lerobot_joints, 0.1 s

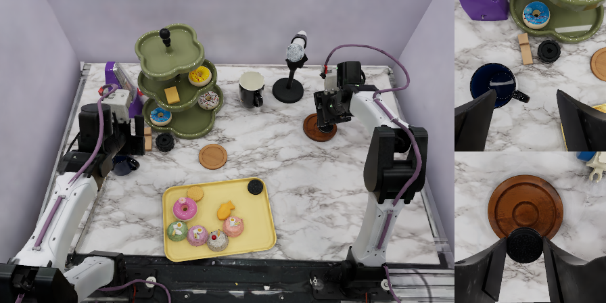R joints 0 117 90 -33 -5 -11, 477 -289 67, 50 10 -86, 21 -98 0, 44. L joints -5 62 51 -22 1 0, 330 279 191, 82 -7 -57, -8 -100 0, 74. Camera -165 16 955, 51 0 -86, 1 -100 0
{"right_j1.pos": 0.5, "right_j2.pos": 116.9, "right_j3.pos": 90.4, "right_j4.pos": -33.3, "right_j5.pos": -5.0, "right_j6.pos": -10.6, "right_grip.pos": 51, "left_j1.pos": -4.5, "left_j2.pos": 62.5, "left_j3.pos": 50.8, "left_j4.pos": -22.4, "left_j5.pos": 0.5, "left_j6.pos": -0.1, "left_grip.pos": 86}

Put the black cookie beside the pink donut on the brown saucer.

{"right_j1.pos": 0.5, "right_j2.pos": 117.9, "right_j3.pos": 87.9, "right_j4.pos": -30.0, "right_j5.pos": -5.0, "right_j6.pos": -10.4, "right_grip.pos": 0, "left_j1.pos": -4.5, "left_j2.pos": 62.5, "left_j3.pos": 50.8, "left_j4.pos": -22.4, "left_j5.pos": 0.5, "left_j6.pos": -0.1, "left_grip.pos": 87}
